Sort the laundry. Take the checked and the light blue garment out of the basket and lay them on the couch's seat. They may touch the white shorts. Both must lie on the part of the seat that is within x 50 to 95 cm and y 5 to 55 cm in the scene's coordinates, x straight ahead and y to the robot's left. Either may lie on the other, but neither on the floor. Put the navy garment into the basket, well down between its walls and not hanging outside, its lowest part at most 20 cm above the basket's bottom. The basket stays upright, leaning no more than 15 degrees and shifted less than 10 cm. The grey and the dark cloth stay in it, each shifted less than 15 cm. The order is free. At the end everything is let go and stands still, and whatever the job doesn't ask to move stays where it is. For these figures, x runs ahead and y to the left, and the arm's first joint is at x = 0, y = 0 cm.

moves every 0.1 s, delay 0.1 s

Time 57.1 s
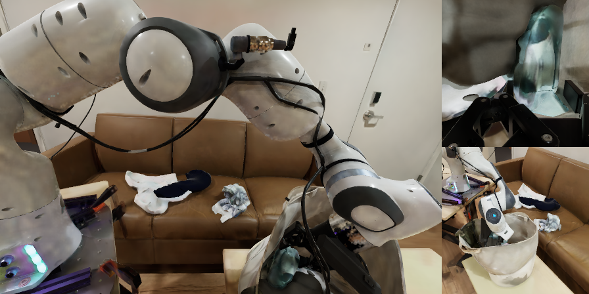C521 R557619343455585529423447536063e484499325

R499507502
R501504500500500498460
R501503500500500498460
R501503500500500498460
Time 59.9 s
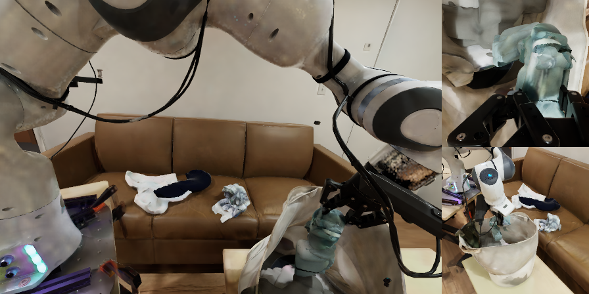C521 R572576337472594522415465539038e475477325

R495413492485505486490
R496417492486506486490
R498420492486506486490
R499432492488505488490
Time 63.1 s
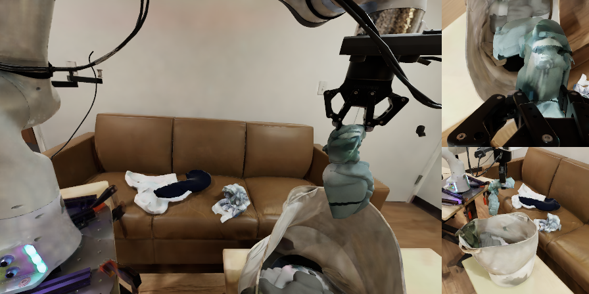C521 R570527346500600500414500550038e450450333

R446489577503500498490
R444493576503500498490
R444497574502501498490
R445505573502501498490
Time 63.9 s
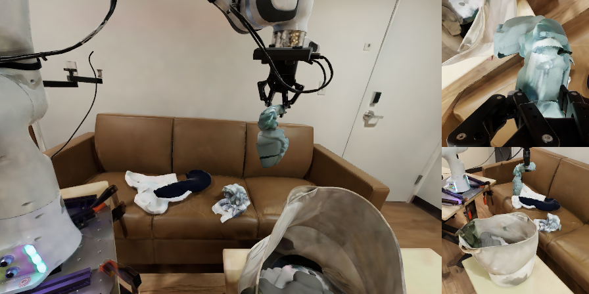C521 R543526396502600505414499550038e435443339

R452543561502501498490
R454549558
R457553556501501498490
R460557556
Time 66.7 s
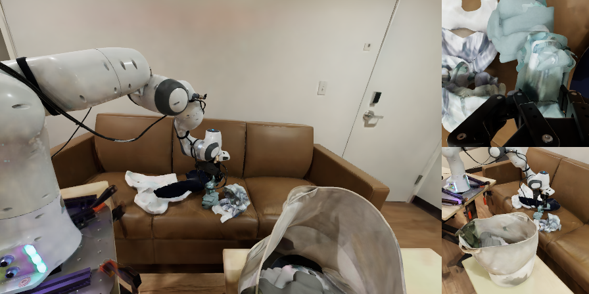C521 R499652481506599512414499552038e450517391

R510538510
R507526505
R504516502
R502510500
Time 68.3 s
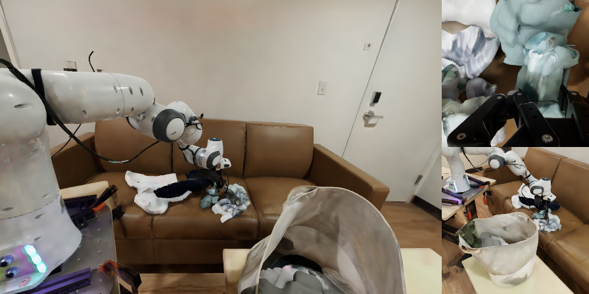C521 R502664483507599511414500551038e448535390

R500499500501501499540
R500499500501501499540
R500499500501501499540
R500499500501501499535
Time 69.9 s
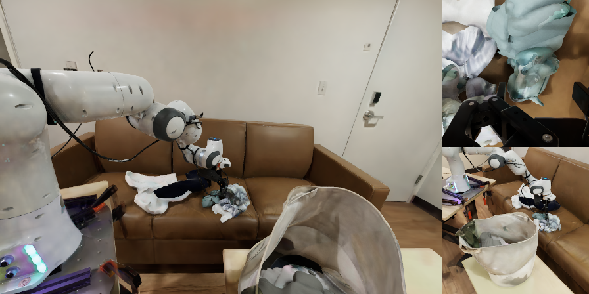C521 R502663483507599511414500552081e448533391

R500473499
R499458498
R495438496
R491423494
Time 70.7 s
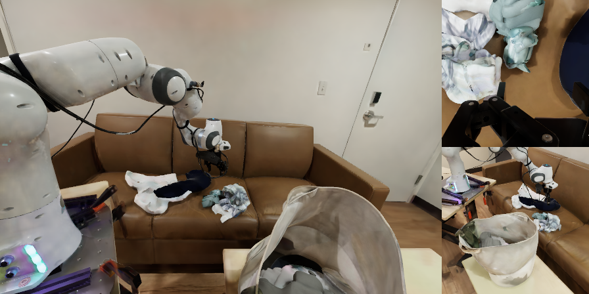C521 R498635487508599513415500552079e446506393

R412488522498497489483
R409497528499497488492
R413500531499497488486
R419500532500497488493
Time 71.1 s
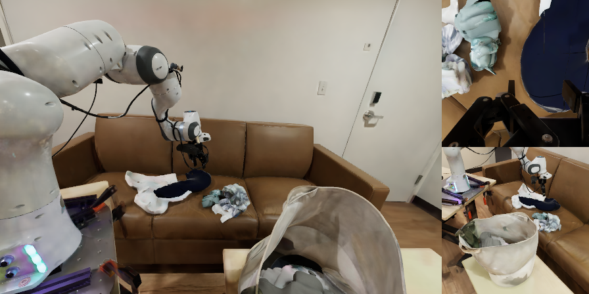C521 R468630494518598511414510551059e427496399

R432499530500497489490
R443500528500497490500
R461502522499497492495
R476505516499497494500
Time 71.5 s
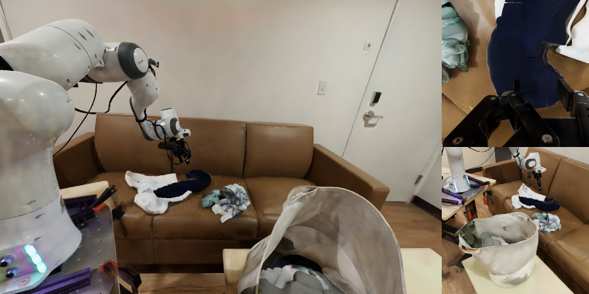C521 R449628500526596513415516550049e413495402

R490507513498498496500
R498508511498498497500
R501508510498498497500
R500507511499498497500
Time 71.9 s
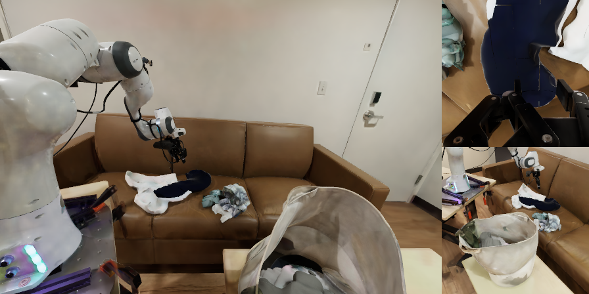C521 R445628501528595512415518550047e409496403

R498507511499498498500
R496508511499497498500
R496506513
R495501515
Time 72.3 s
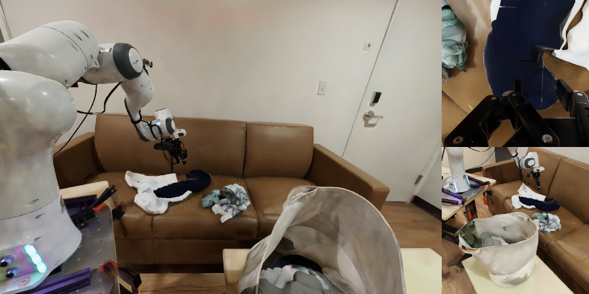C521 R446630500529595511415521549047e409497403

R496496515
R498493512
R499493507
R500496502
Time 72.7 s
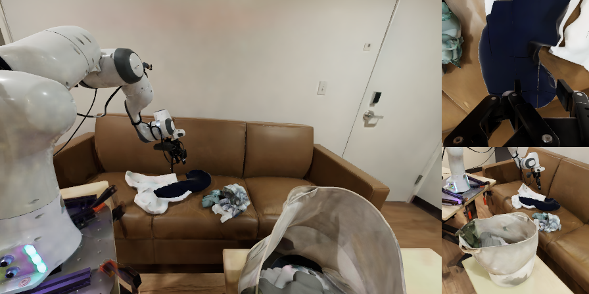C521 R445630504530595512415521548047e408500404

hold
R500500497
R500500497
R500500497
R500500497
R500500497
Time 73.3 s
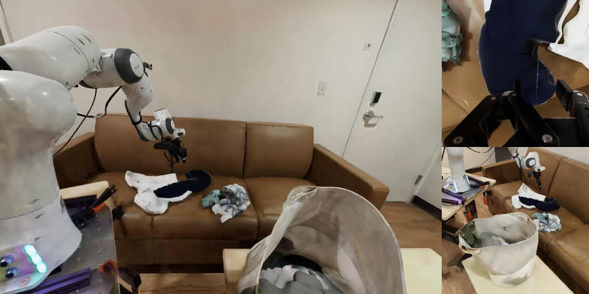C521 R445630505530595512415521548047e408500404

R500499497
R499499498
R499499498
R499498499
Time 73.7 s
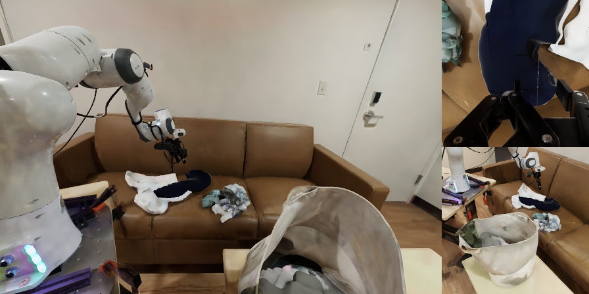C521 R445630504530595512415521548047e408500404

R500498499
R500498499
R500498500
R500503500501501498500
R500509500501502496500
R501526499503504490500
R503542500504505485500
R504560503507507478500
R503573508509507474500
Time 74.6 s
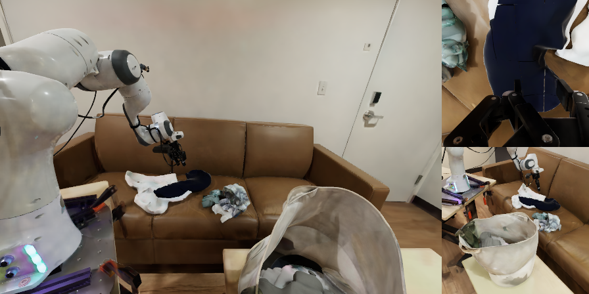C521 R446637500539592509420529553047e403506404

R505568515509505475500
R505558521509502479500
R507545523507500485500
R510534523505499491500
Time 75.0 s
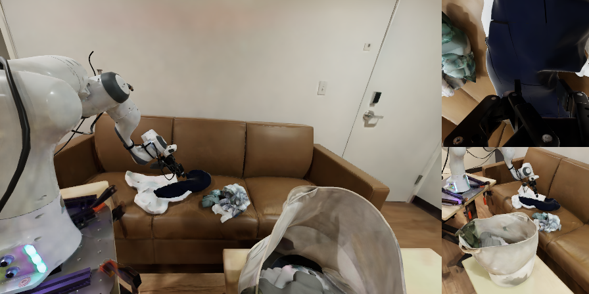C521 R447654498556582511430539560047e394523405

R511528523504498494500
R511527521503498496500
R510525519503498498500
R507525516502498498500e529547487
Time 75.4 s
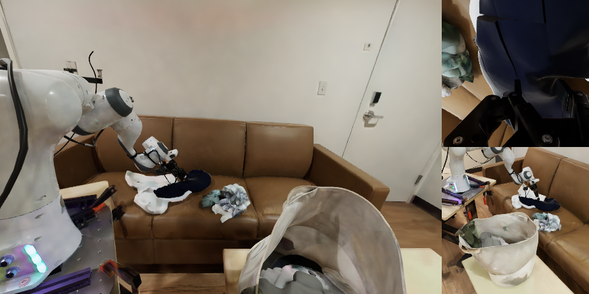C521 R452660501560579512433542561047e397535403

R502521512501498498500
R497517510
R494513509502498500460
R493511507502498500460
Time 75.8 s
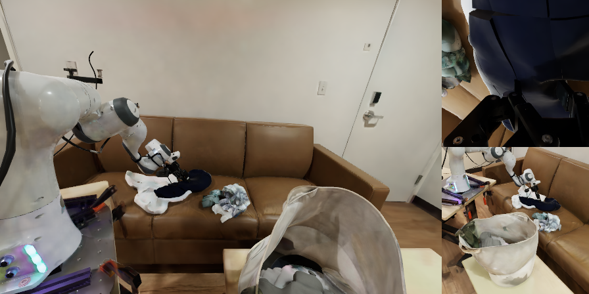C521 R455664503561578513433542561046e402542402

R491510506501498500460
R491510505501498500460
R491509506501498500460
R491507506502499500460
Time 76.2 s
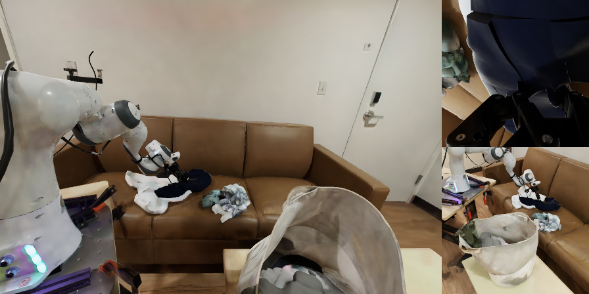C521 R455665503561578513433543560040e403544401

R491505506
R491503506
R492502506
R492502505
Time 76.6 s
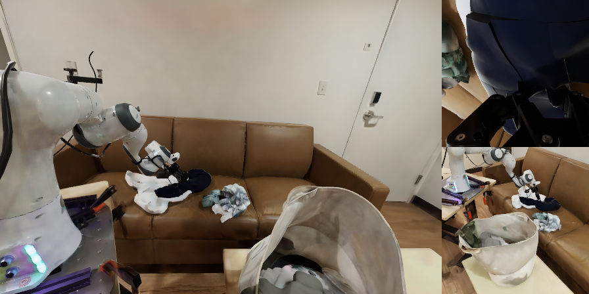C521 R455666503562577513433544560040e404546400

R492497505502499502490
R492491505502499502490
R492478505
R492465505
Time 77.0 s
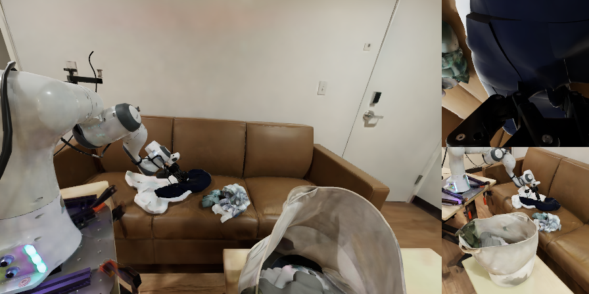C521 R455666503562577513433544560040e404544401

R492451505
R492439504
R492432502
R492429498
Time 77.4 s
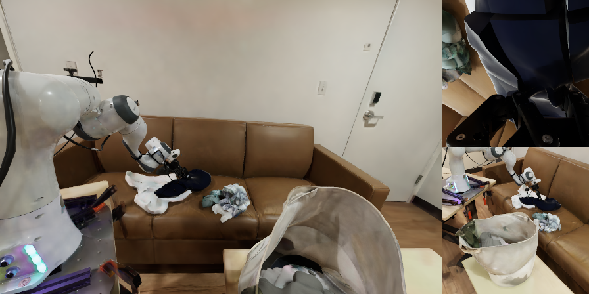C521 R455656506561578514433542561039e401536403

R493430493
R494431490
R495432487499500505490
R495433485498501510490
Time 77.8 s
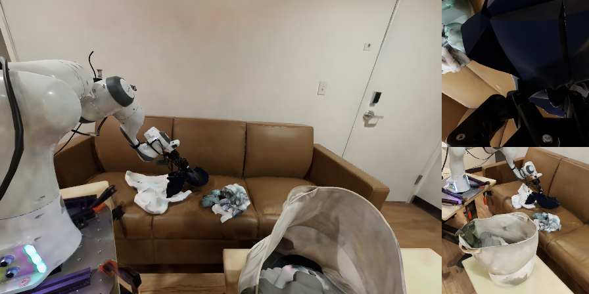C521 R455643507562578514433542562039e398523405

R494427482497503518490e519406492
R491422480496505527490
R490415477495506533490
R490408475495506535490
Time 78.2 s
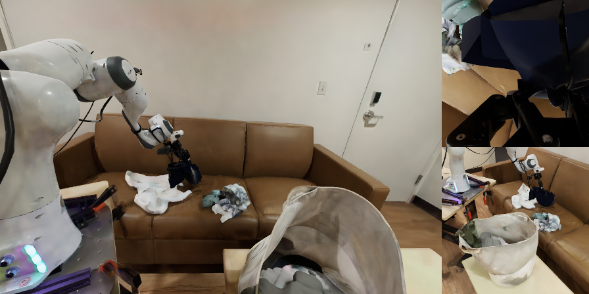C521 R456626505548587509431531566039e405503403

R486407473495506535490
R482410472495505534490
R479423473496503530490
R479435475497502526490
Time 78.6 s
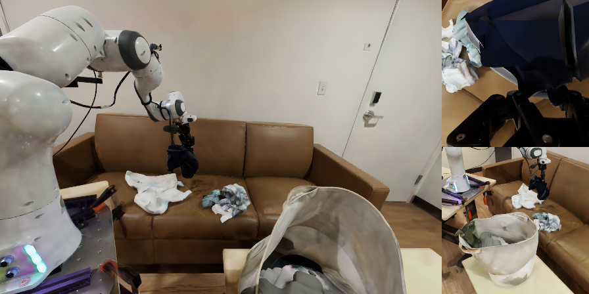C521 R458605502521598503431513571039e418486398

R480453479498501519490
R481466483498500514490
R482478486499499509490
R483485489499498506490
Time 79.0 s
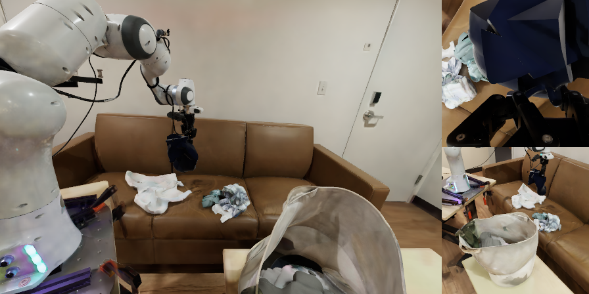C521 R457592499503600500433502574039e425479393

R485488491500497504490
R486488491500497503490
R488487492500497503490
R488487491500498503490
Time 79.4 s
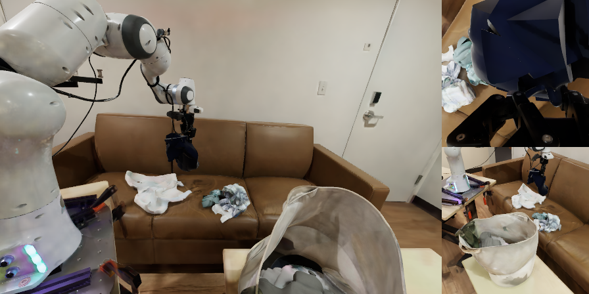C521 R455592498502600499433502574039e425478392

R490488491
R492491491
R494495492
R497499495
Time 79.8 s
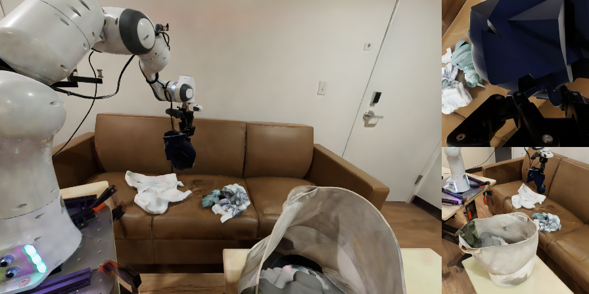C521 R453589497499600500432500573039e424476391

R499502498
R502503500
R503503502
R503502503
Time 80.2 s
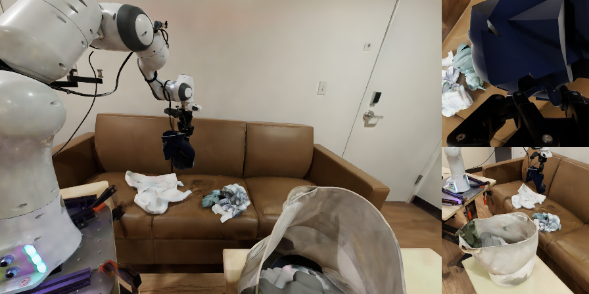C521 R452589495499600499431500573039e424474390

R503501504
R502501504
R501501504
R501501504
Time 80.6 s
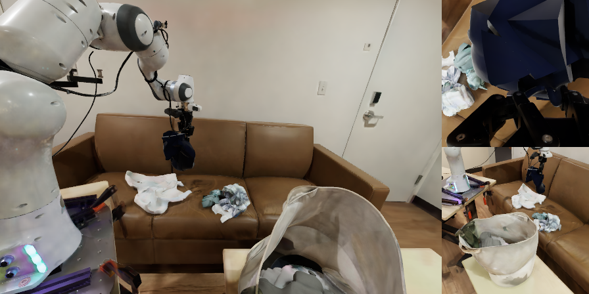C521 R452589495500600499431501573039e424474390

R501501504
R501501504
R501501504
R501502504
R501502503
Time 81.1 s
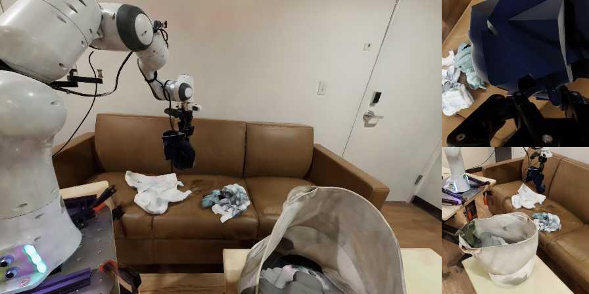C521 R453589496500600499431500573039e424474391

R501503502
R501502502
hold
hold
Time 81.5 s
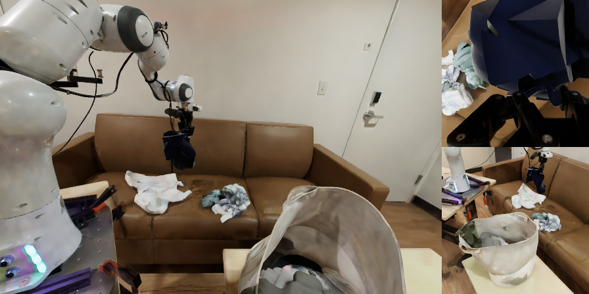C521 R453589496500600499431500573039e424475391

hold
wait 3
R503497495
R506494492
R515486481
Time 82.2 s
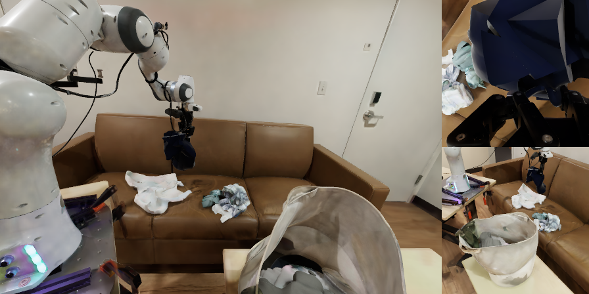C521 R453589496500600499432500573039e424475391

R523478471501501500490
R534465455
R541456441501501500490
R545449430
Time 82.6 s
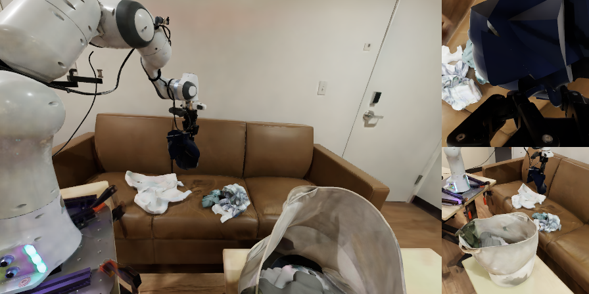C521 R464584490501600500433501575039e426469386

R545446424500501500490
R543446422500501501490
R541448421500501501490
R539449421
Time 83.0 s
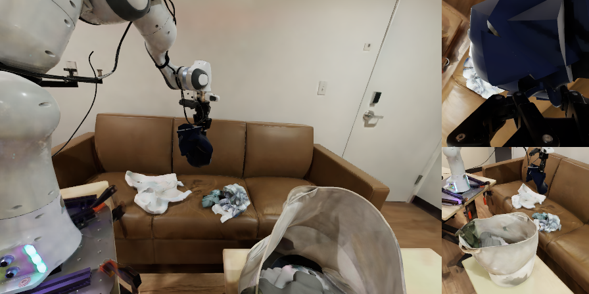C521 R480571475503600501435501576039e428459376

R538450421499501501490
R537450422
R537450424499501501490
R536451425
